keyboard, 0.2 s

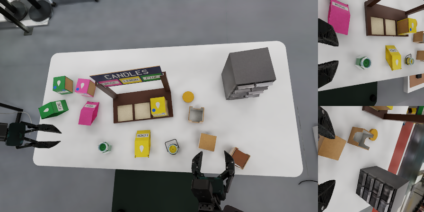R 88 731 12, 16 52 84, 95 -31 2, 78. L -516 704 65, 64 77 0, 0 0 -100, 30. Camera 861, -15 96 24, 99 15 0

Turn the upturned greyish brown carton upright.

R> a7 f12 w3 i12 e4 j5
